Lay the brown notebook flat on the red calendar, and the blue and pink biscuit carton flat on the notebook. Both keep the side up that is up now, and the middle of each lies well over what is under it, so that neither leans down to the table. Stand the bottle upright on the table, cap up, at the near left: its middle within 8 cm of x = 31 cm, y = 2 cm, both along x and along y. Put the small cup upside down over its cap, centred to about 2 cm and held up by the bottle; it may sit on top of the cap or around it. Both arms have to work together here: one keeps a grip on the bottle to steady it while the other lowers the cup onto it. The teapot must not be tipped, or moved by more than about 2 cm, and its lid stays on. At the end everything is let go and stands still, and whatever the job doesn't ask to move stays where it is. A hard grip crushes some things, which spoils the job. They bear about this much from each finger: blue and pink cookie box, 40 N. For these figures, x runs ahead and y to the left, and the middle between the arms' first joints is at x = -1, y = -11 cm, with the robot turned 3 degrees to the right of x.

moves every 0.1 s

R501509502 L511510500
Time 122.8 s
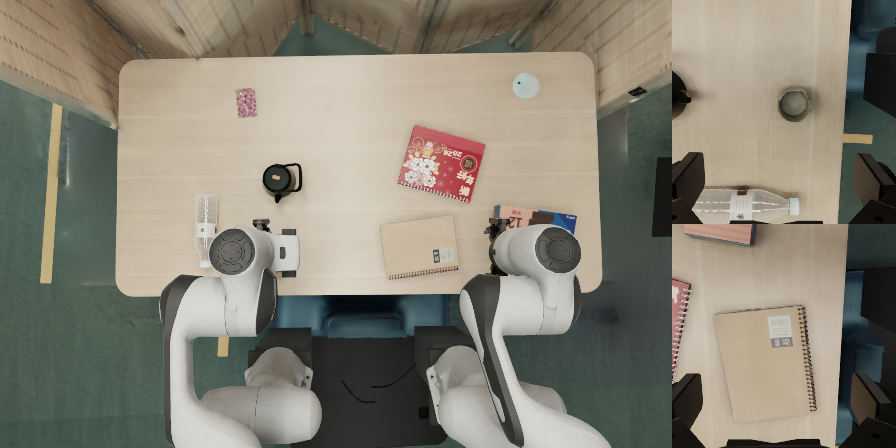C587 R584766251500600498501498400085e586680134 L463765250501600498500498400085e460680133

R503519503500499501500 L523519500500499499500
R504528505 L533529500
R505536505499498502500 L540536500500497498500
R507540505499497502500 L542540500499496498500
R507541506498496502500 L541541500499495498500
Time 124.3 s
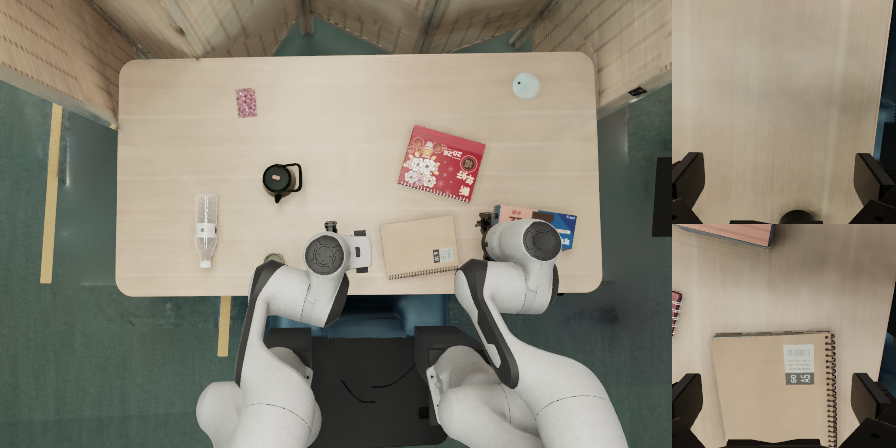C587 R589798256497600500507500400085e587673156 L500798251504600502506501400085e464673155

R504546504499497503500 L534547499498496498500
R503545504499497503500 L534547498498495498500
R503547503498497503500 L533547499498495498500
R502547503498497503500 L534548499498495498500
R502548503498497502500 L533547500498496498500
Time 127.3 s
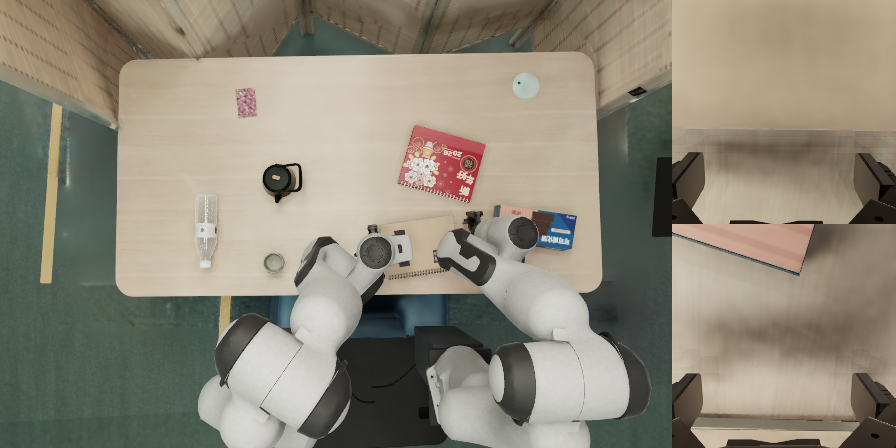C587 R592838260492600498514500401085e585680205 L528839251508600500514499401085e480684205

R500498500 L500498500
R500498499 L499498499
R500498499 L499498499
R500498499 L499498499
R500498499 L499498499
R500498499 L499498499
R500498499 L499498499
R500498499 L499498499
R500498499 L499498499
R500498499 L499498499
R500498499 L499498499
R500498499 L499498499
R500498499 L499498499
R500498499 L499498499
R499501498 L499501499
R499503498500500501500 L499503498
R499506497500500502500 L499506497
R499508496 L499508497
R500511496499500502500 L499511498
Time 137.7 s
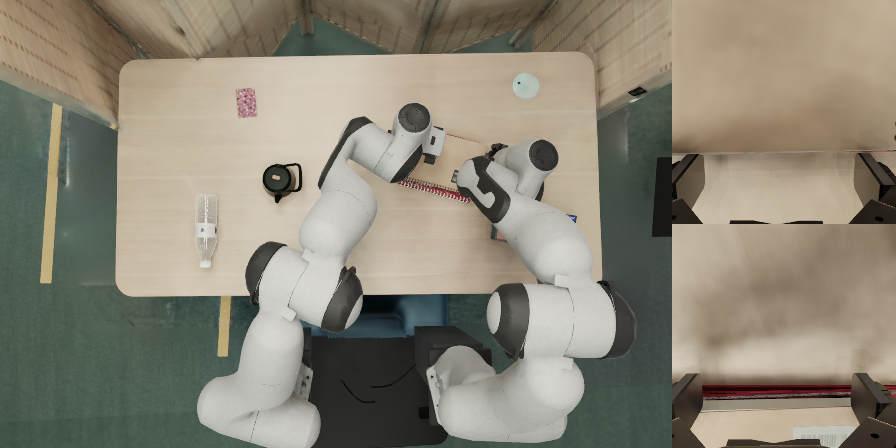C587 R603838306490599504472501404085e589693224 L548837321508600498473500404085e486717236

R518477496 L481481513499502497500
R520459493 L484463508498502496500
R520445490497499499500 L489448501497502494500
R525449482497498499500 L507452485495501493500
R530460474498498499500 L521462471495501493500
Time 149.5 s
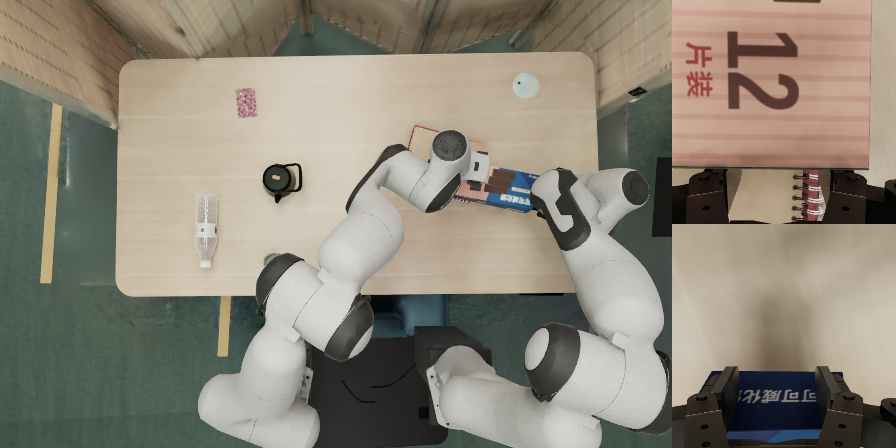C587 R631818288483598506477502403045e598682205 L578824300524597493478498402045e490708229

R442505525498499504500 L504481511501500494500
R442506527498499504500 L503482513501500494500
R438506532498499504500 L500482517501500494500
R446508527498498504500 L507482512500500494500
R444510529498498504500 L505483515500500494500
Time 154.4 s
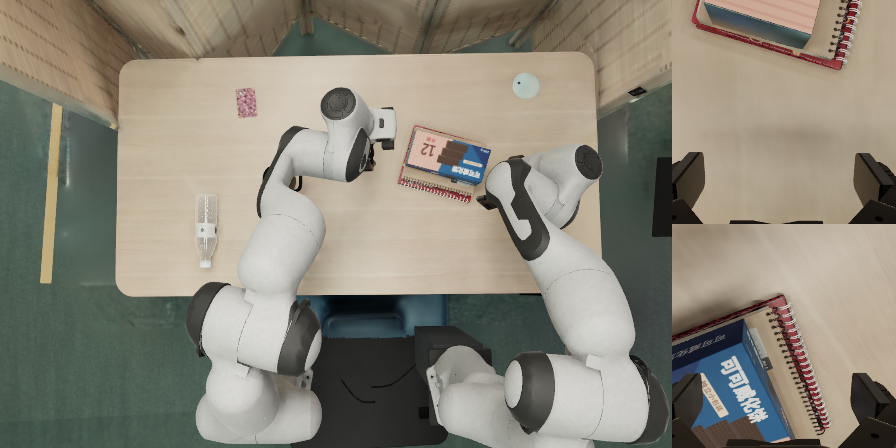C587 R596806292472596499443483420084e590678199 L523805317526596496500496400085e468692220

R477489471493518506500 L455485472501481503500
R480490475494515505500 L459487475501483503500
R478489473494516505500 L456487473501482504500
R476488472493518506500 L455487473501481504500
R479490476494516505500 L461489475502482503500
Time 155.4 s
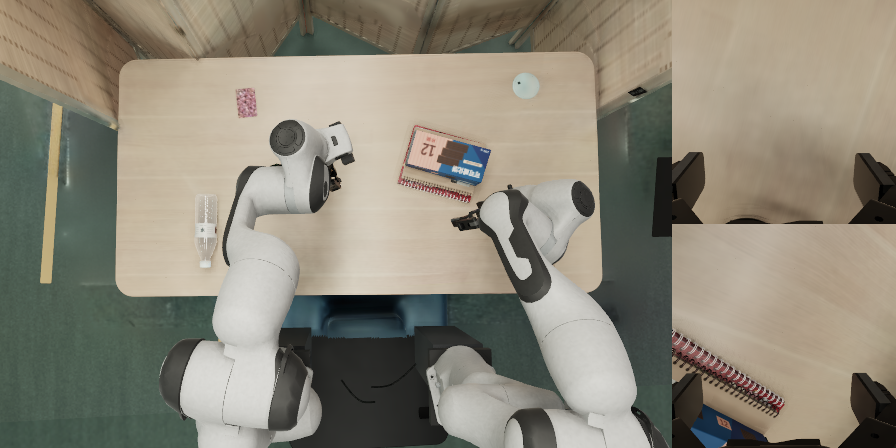C587 R580800274458591498420462455084e588673180 L496800305523597503535495406085e463680202

R478488476495515505500 L461496476502482503500
R477487474494516505500 L459498474502482503500
R475486472494518505500 L457499472501481502500
R478488477495516505500 L463499475501483502500
R477487475494516505500 L459500474501481502500
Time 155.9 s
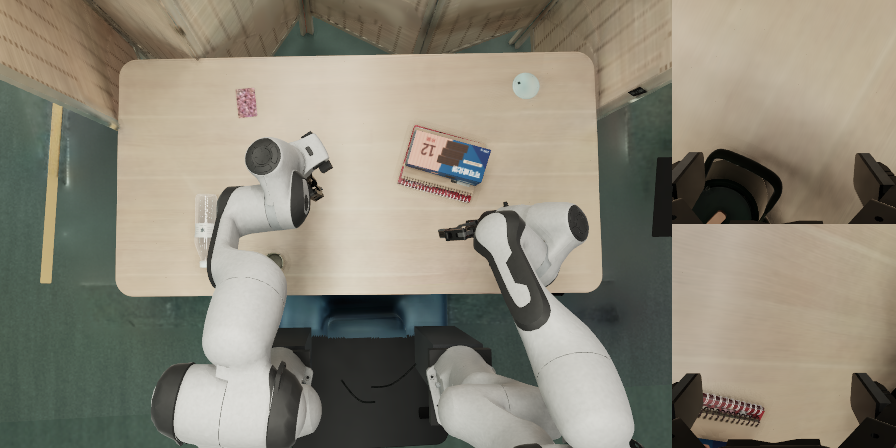C587 R571796264451587501415453476084e587672169 L483800299520598506551494414085e462677196

R475487473494518505500 L457500474502480502500
R479488477495515505500 L463500476502482502500
R476489477494515505500 L460501474502482502500
R474490477493517505500 L458501473502481502500
R477492481493514505500 L464500475502483502500
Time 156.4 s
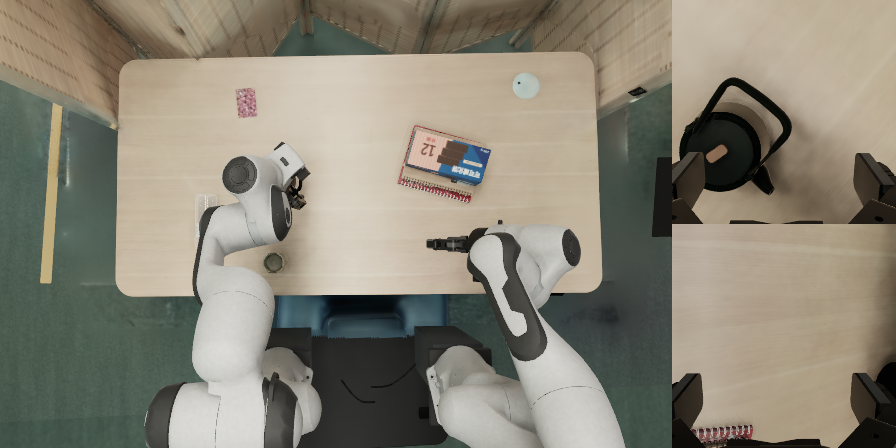C587 R562794256445584504416445499084e586673157 L470802293517598508565495425085e461675190

R474495482492514505500 L461500474501482502500
R471496483491515506500 L459500473501480502500
R474497487492513505500 L465500476502482502500
R471501488490513505500 L461501474502482502500
R469503490489514506500 L459501472502481503500
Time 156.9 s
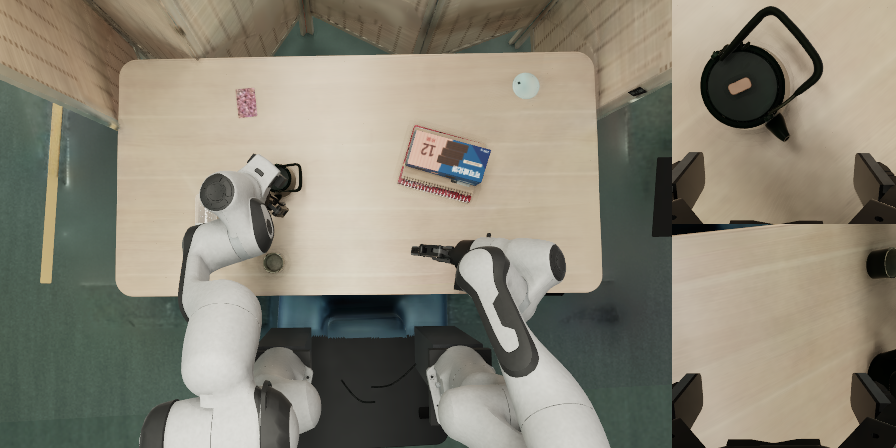C587 R552794250439579504423440521084e585674152 L457804287515598510578495438085e459674186

R473504493490512505500 L465500475501483502500
R471508495489511505500 L462501474501482503500
R468512497487512506500 L460501473501481503500
R472512500488510505500 L465501476502483503500
R469518501486510505500 L461501473501483504500
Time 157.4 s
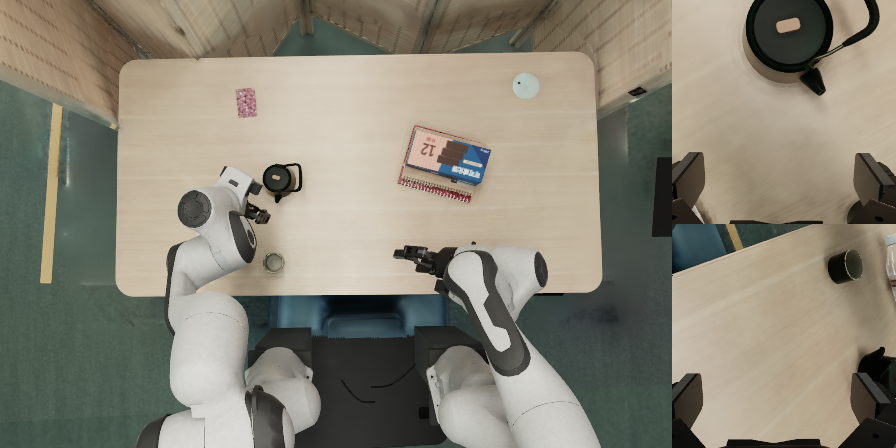C587 R541795246432573503434437540084e586673153 L444806280512599512588495453085e458673183

R466522503485511505500 L459501472501482504500
R471522504486510504500 L464500475501484504500
R468525505485510504500 L461501473501483504500
R464524506484511506500 L460501472501482504500
R468521509486509505500 L465501475501484504500
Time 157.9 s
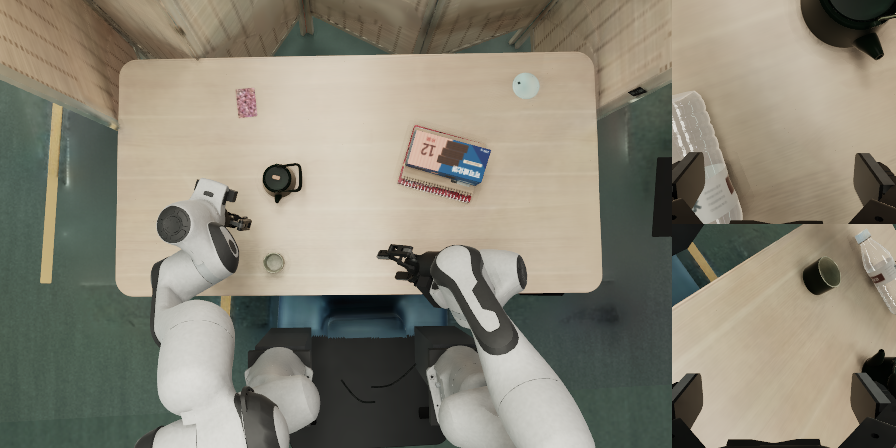C587 R530800243426567502447440560084e584672162 L431808274508599513595496470085e456673182

R465523508485509505500 L463501473501484504500
R462524509484510506500 L461501472501483503500
R465521509486509505500 L467501475501484503500
R461524507484509506500 L466501474500484503500
R457525506482511507500 L466501475500484504500
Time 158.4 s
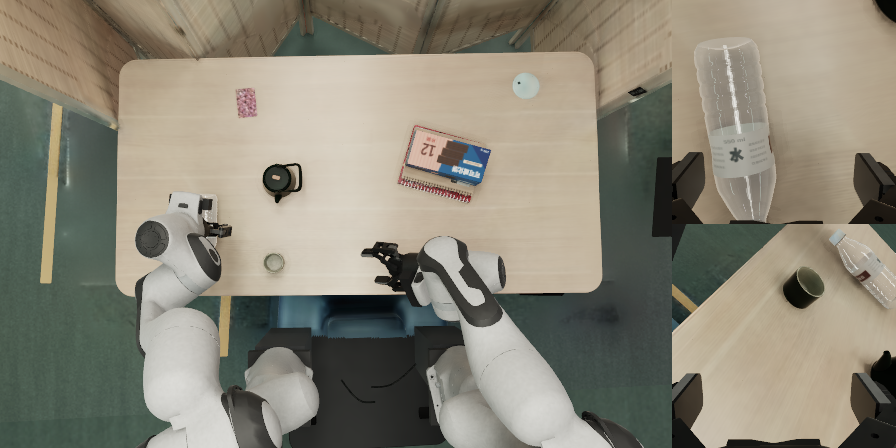C587 R519805242420560502462447576084e581672174 L418809268505599513599497487085e455673181

R464521507486508506500 L474500479501487504500
R460523505484509507500 L480500482501489503500
R456524506483511508500 L485501484501491503500
R463520506486508507500 L490500487501493503500
R459523504485508508500 L493500489501495503500
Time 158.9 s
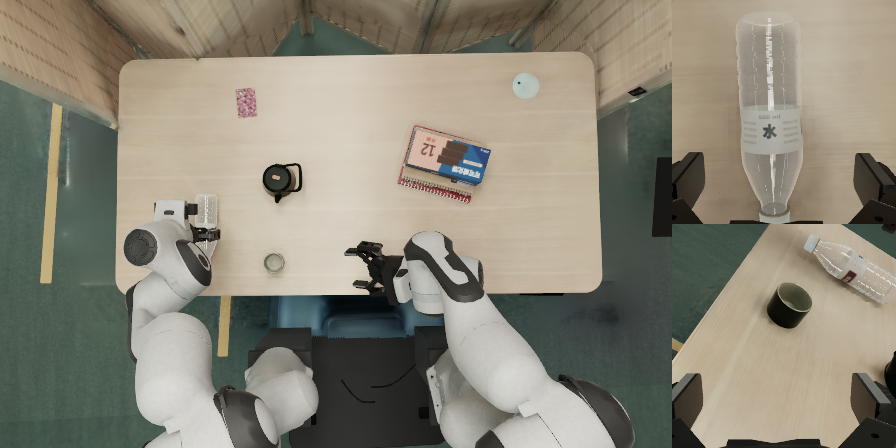C587 R507810241415553503477458588084e576674185 L411810264503599513600497496085e454673180

R456525505483511509500 L496500490501496503500
R463522505486509507500 L497500491501496503500
R459525503485509508500 L497500491501496503500
R455526504483511509500 L497500491501497503500
R461522505486508508500 L499499492501498502500
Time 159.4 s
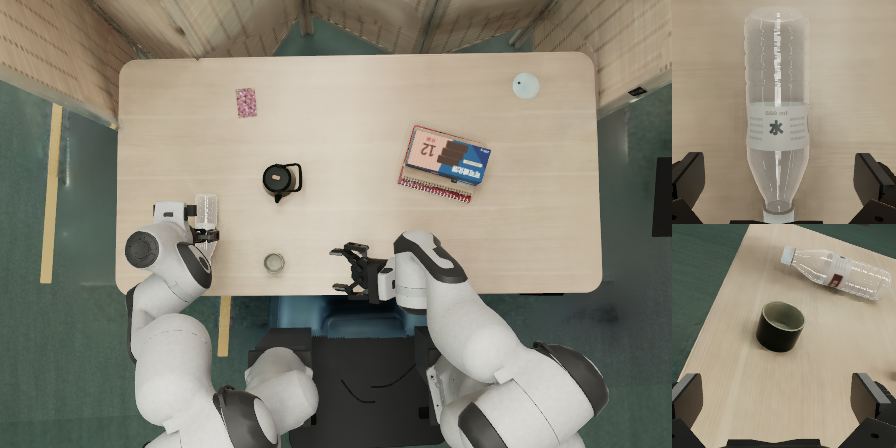C587 R495815240411545507494473596084e571678196 L410810263501599513600499498085e453673180

R460524503486508508500 L500498494
R461523504486509508500 L502496497
R462522504486509508500 L502496499
R469519504489506506500 L502497501
R472518504491505505500 L502499502
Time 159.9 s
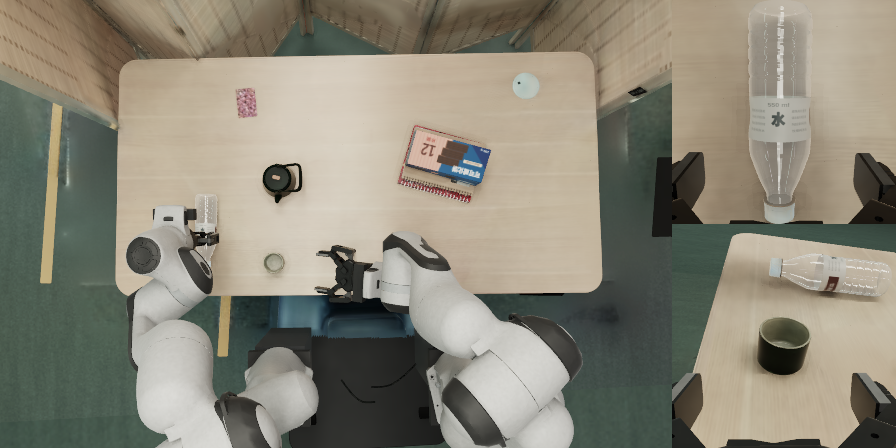C587 R485820239409540510506487599084e566683205 L410809262500599514600500499085e454673178

R475516505492505505500
R475515505492505505500
R476514504493504504500 L499502500
R478514504493503504500 L499502500
R479513504494503504500e493518524 L499502500
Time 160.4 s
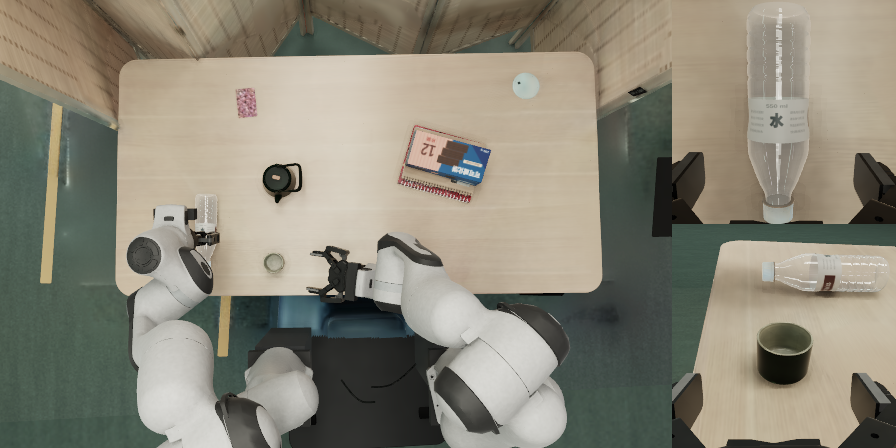C587 R481822239408537513511494599084e563686209 L410809262500599515600500499085e454673177

R479513504494503504500
R480513504494504504500
R483512505495503504500
R486511507496503503500
R489509508497502503500
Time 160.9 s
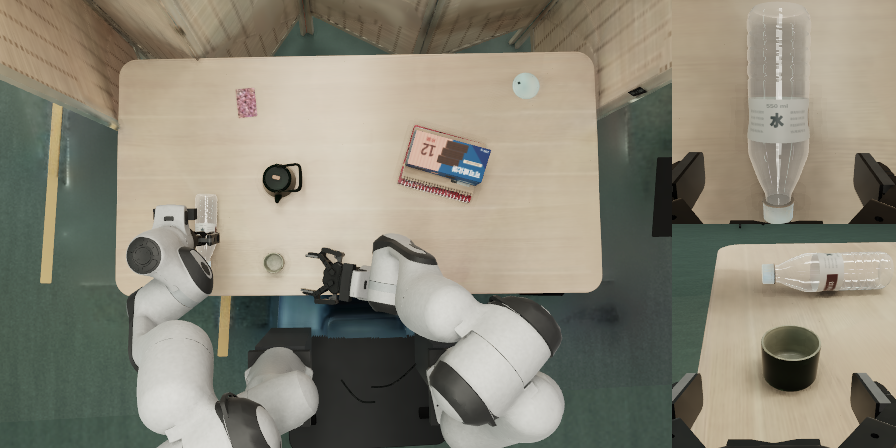C587 R477823238408536514514498599084e562688211 L410809262500599515600500499085e454673178

R490508508498502503500
R491507507498501503500
R491507507498501503500
R492508506
R495508503
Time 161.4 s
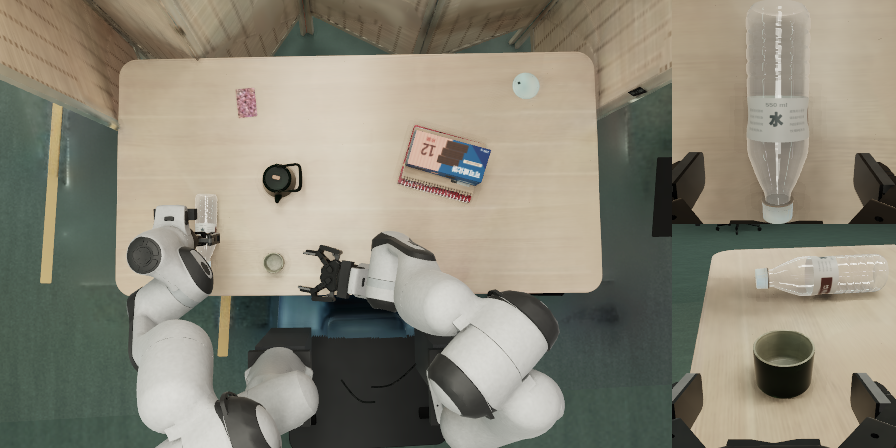C587 R475824240407534515515500599084e561689213 L410810262500599514600500499085e454673178

R497506500
R499503499
L499499502
R501497498 L499499502
R502496498 L499499502
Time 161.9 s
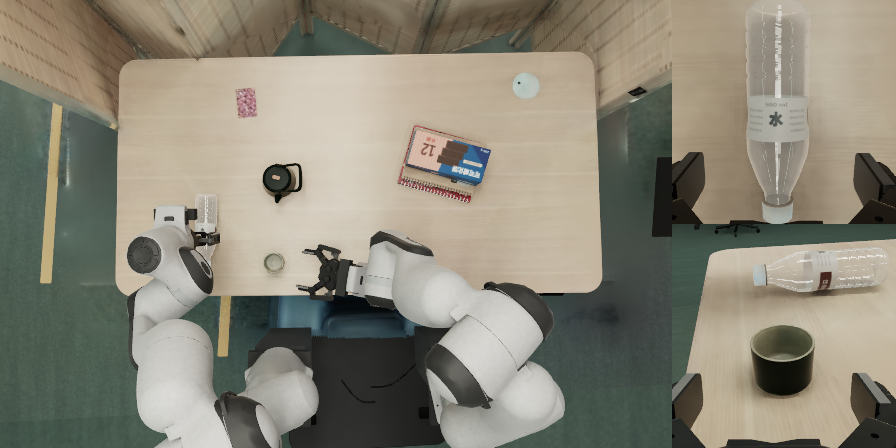C587 R474826240407534515516502599084e561692216 L410810262500599514600500499085e454673178

R502496498
R502496499
R502497499
R502497499
R502497499
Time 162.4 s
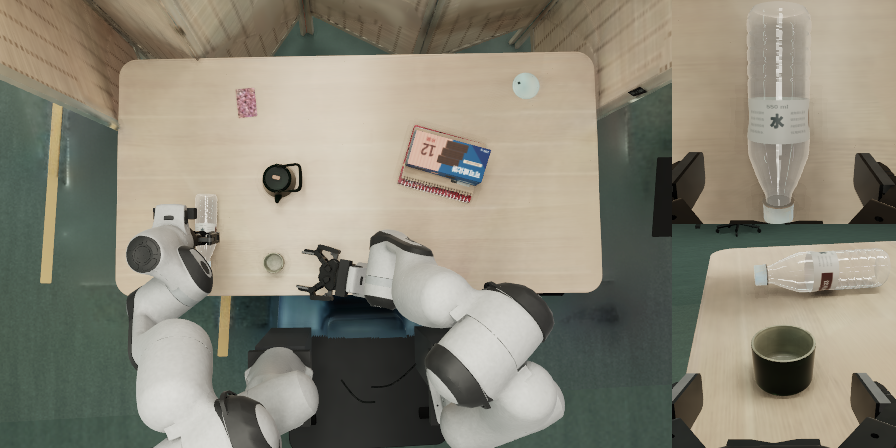C587 R474826240407534514515501599084e561691216 L410810262500599514600500499085e454673178

R502497499
R502497499
R502497499
R503498499
R503499498
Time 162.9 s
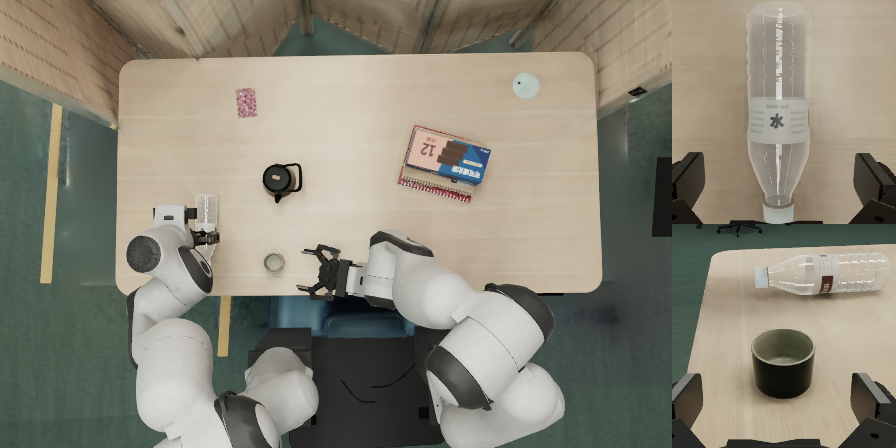C587 R474825240407534514515500599084e561691215 L410810262500599514600500499085e454673178

R503500498
R502500499
hold
hold
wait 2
R489507504 L500515502
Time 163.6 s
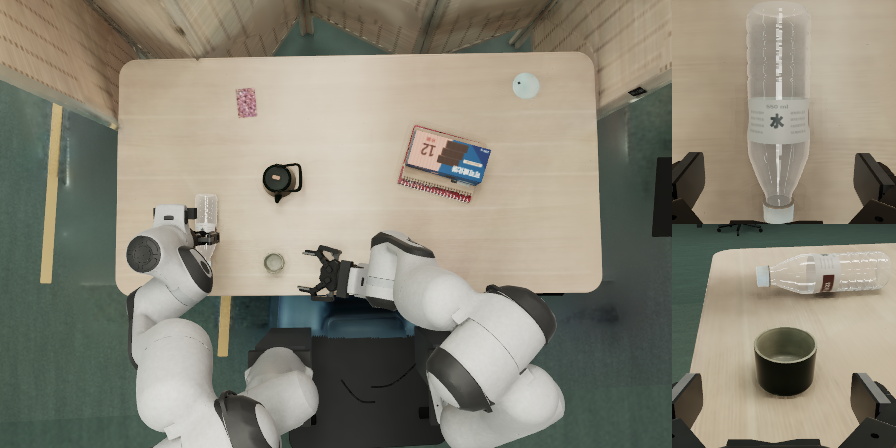C587 R475825240407534514515500599084e561691215 L410810262500599514600500499085e454673179

R479513506 L499529505
R474516507 L499535506
R465523508 L499544509
R461530508 L499546511
R463532508 L499539512
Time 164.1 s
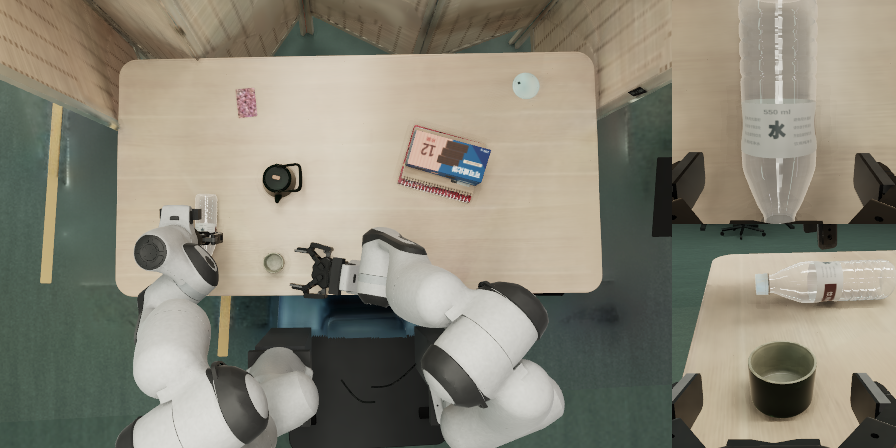C587 R469826241406533513513499599084e559693217 L410822262501599513600500498085e449676190

R464533507498502498500 L499536512
R466532507499502498500 L499530511
R469529507499502498500 L499525510
R474525506 L498518507
R477523505 L497514506
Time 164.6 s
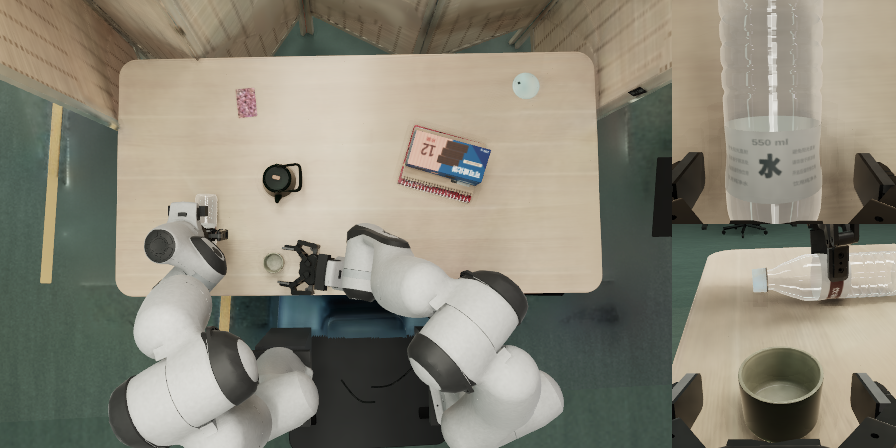C587 R461830243406533512513501599084e554698220 L410832265501599512600499498085e445681201

R479522504 L497511505
R479521503 L497510505
R480521503 L497510504
R480521503 L497510504
R480521503 L497510504
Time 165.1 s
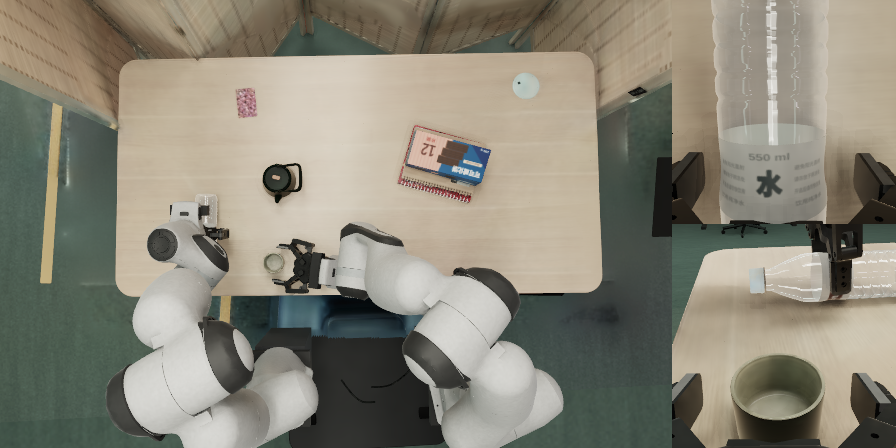C587 R457831244406533512513501599084e552701221 L410836266501599512600499498085e443683205

R481521502 L497509504
R484520502 L497507503
R487519501 L497504503
R489518501 L497501503
R490518501500503498500 L497500503
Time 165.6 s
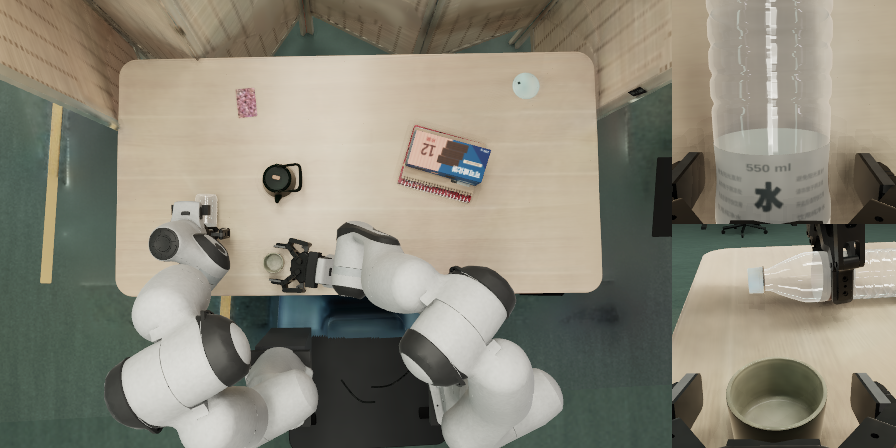C587 R455832244407533512513501599084e551702222 L410838266501599512600499498085e441684207

R490517501501503498500 L497499502
R491516499 L497499502
R493513499 L498500501
R497509500
R500503501
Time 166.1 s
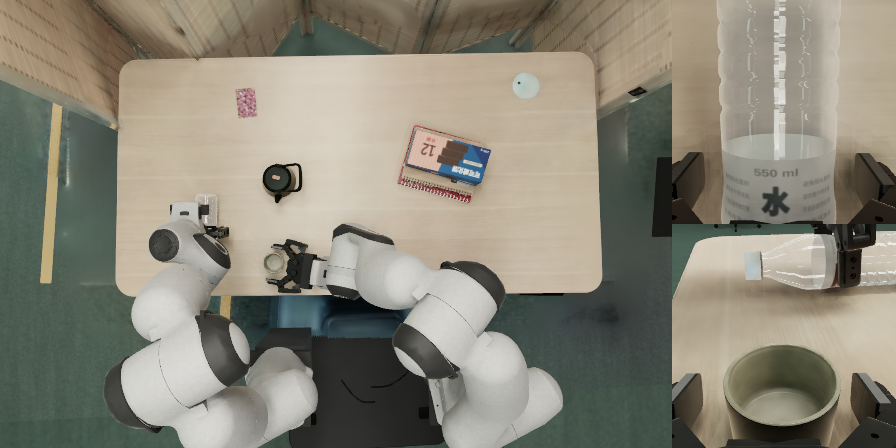C587 R452837244407535514515500599084e549706224 L410838267500599514600500499085e441684207

R501499502
R502496501
R502495501
R502495500
R502495500
R502495500
R502495500
R502495500
R502496500
